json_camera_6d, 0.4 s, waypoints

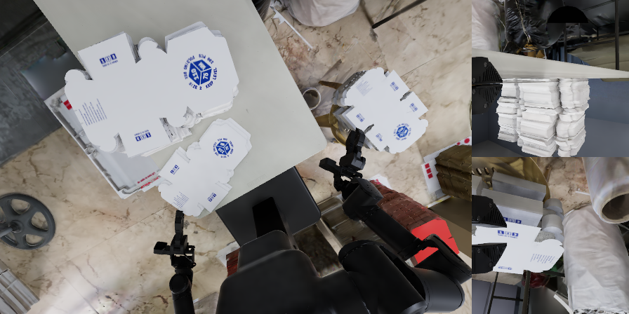R 516 -104 899, 32 -87 36, 25 -29 -92, 21. L -231 233 863, 8 -97 -24, 1 24 -97, 1. Camera 781, 0 24 -97
{"right": {"position": [0.516, -0.104, 0.899], "rotation": [-0.913, -0.389, -0.123, 0.247, -0.288, -0.925], "gripper": 0.021}, "left": {"position": [-0.231, 0.233, 0.863], "rotation": [-0.997, -0.074, -0.026, 0.007, 0.239, -0.971], "gripper": 0.001}}

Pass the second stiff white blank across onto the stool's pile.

{"right": {"position": [0.486, -0.066, 0.867], "rotation": [-0.967, -0.242, -0.086, 0.132, -0.180, -0.975], "gripper": 0.026}, "left": {"position": [-0.231, 0.230, 0.831], "rotation": [-0.997, -0.071, -0.031, 0.013, 0.239, -0.971], "gripper": 0.000}}
